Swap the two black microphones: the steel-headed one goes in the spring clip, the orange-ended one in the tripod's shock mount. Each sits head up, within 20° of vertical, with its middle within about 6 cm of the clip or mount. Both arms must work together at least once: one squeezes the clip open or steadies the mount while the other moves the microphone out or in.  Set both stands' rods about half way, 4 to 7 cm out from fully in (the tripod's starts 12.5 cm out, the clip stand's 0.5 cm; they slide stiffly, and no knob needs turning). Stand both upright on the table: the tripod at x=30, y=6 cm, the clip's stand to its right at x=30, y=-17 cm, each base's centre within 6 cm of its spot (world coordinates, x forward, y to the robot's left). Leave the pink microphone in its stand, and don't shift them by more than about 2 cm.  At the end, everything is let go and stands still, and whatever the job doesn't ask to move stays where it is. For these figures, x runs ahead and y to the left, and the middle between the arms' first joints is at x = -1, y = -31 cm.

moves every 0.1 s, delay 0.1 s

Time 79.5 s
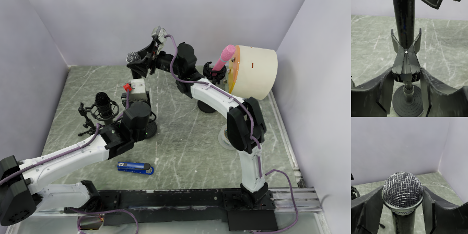C558 R461627390404481523523501597052 L467650364489516598599499511031

R505496490 L499497497501500500470
R503498489 L499497495501500500474
R502498490 L499498495501500500474
R501498491 L499498494501500500474
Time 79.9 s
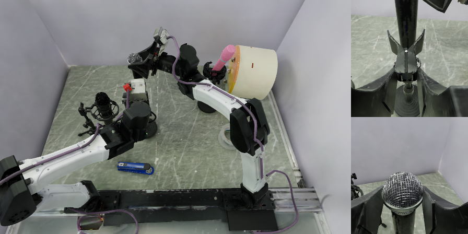C558 R462626388404481523523501597052 L467650364489516598599498511028

R500497493 L499499493
R500498493 L498499493
R500498494 L498498494
R500499494 L497498494
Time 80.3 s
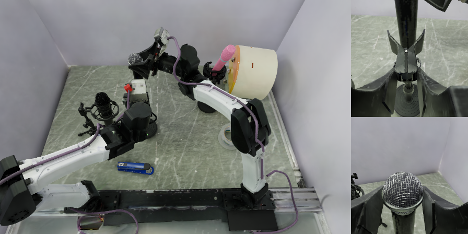C558 R462626388405481523523501597052 L468650364489516598599499511028

R499498494 L497498494
R499498496 L497498495
R499499498 L497498495
L497498497
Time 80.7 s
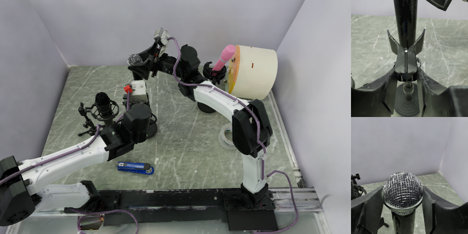C558 R462625386405480522523501597052 L467650363490516598599499511028

R500502501 L498498499
R500502501 L498497500
R500502501 L499497501
L499497501
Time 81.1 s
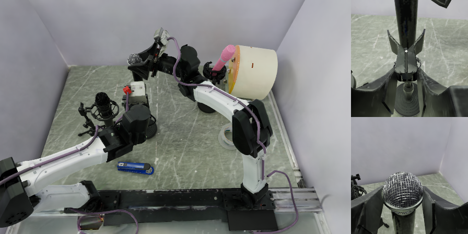C558 R462625386405480523523501597052 L467650362490515598599498510028

L499497500
L499497500
L499498501
L499498501
L499498500
L499498500
R500501498 L499498501
R501501495 L499498500
R501502489 L499498500
R501500483 L499498500
R501494484 L499498501
R500489483503500502490 L499498500
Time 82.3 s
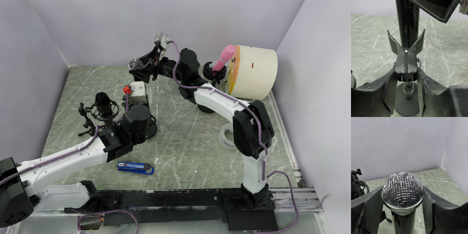C558 R462629383404483523523504597052 L467650362490515598599499511028

R501488486503500503490 L500498501
R502491487503500502490 L500498501
R501493488 L500498501
R500494491 L500498501
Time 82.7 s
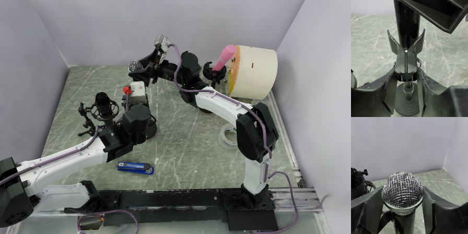C558 R463628380404482523523504597052 L467650362489515598599499511028

R500494491 L500498501
R500493490 L501498500
R501494489 L500498501
R500493491 L500498501
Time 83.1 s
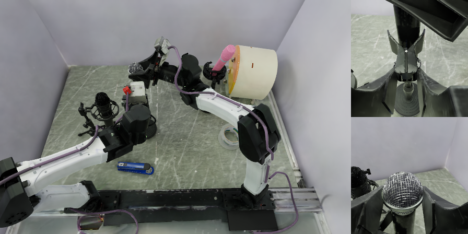C558 R463628377404482523523504597052 L467650362489515598599499511028

R500492494
R500493497
R500495498
R500495498
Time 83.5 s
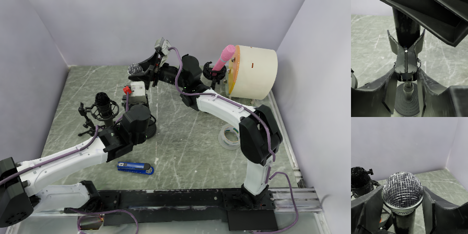C558 R463627376404481523523504597052 L467650362489515598599499511028

R500495498 L501498500
R500495498 L501498500
R500496498 L501499500
R499497498
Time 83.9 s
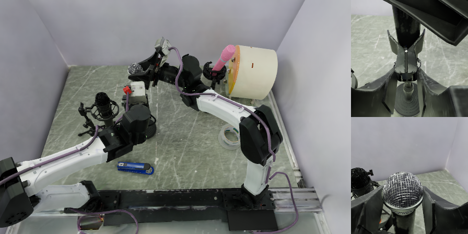C558 R463626376405480523523503597052 L467650362489515598599499511028

hold
hold
hold
hold
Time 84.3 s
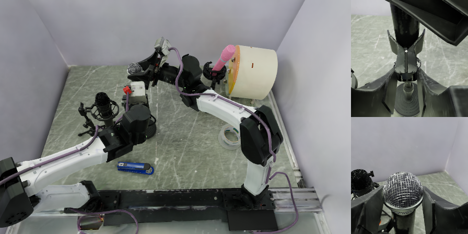C558 R463626376405480522522502597052 L467650362489515598599499511028

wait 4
L501499500500500499533
L501499500500500499533
L501499500500500500531
L501507500497501503500
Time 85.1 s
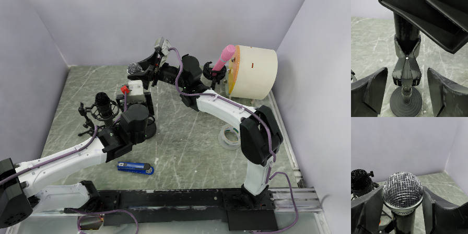C558 R463626375405480522522501597052 L467645363489510599599491512059

R501502501 L502520500494501507500
R501502501 L502524499493502509500
R501501501 L503524499493502509500
L501521499493501508500
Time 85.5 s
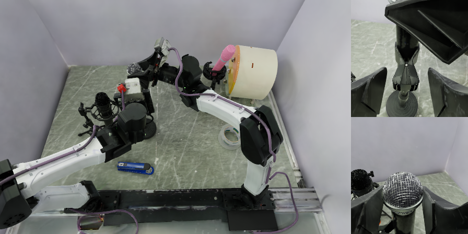C558 R463626375405480522522501597052 L467645363488510599599492513059

R501501501 L500518498494501507500
R501501501 L501511493496503505500
L502504488498505502500
R501501501499500500527 L503498478499507500500
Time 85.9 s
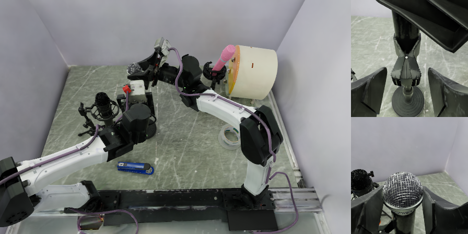C558 R463626375405480522522501597052 L467649362489515598599499512059

R501501501499500500527 L504494469500510499500
R501501501499500499525 L503491464501511498500
L503492463501511499500
R506502499 L502496470500509500500
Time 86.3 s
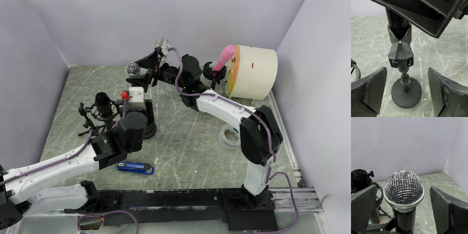C558 R463626375405480522522501597078 L469646353500514599600498500059

R512503497 L501499476499507501500
R524504494 L498502486499503501500
R531504493 L497504492
R527501494 L497503496
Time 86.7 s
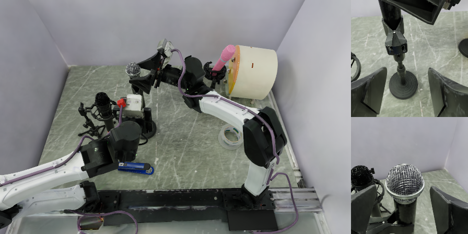C558 R468627375405482524524503597078 L470645347507515599600499493059

R523499492 L497503498
R517501491501497501500 L497502498
R516505491500496500500 L497501498
R515504493500497500500 L497500498
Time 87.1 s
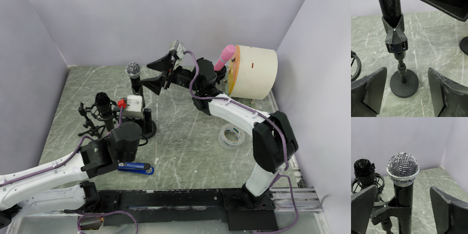C558 R475627373405481525525502597078 L470647347507516599600500493059

R513502495500497500500 L498498499
R508502495500497500500 L498498500
R506502494500497500500
R506504495499497500500
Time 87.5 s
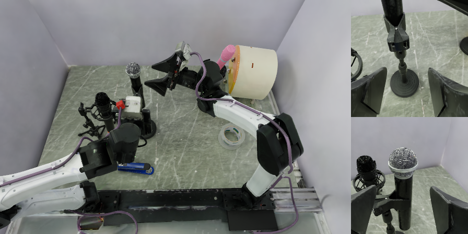C558 R479626372405480524525501597078 L469646346506515599600499494059

R508505495499497500500
R510504496
R508503496
R504503496
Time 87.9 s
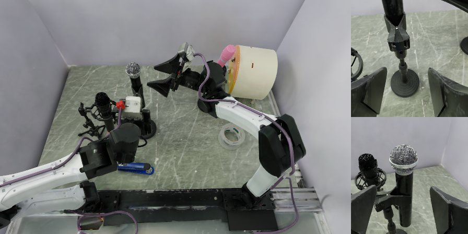C558 R481627372405480524524502597078 L469646346506515599600499494059

R501503496
R500504497
R500505497
R500505498
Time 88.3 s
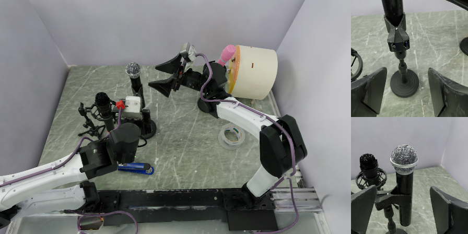C558 R482626371405479523524502597078 L469646347506515599600498494059

R500504499
R500503500
R499503500
R499503501
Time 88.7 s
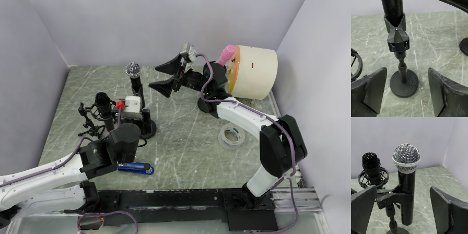C558 R482627371405479522522502598078 L469646347506515599600498494059

R499503501
R499503501
R499503501
R499503501
R499503501
R499503501
R499502501
R499502501
R499502501
R499502501
R500502502
R500501502
R500502502
R499502501
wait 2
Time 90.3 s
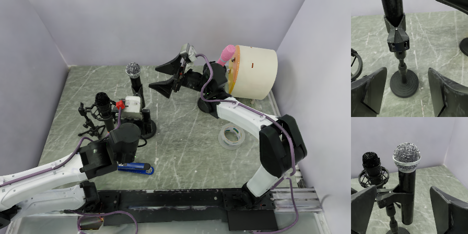C558 R482627371405480522522502598078 L469646347506515599600498494059

hold
hold
hold
hold
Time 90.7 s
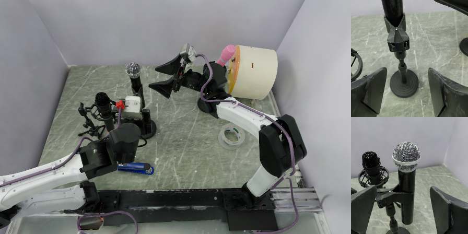C558 R482628371404480522522502598078 L469646347506515599600498494059

done
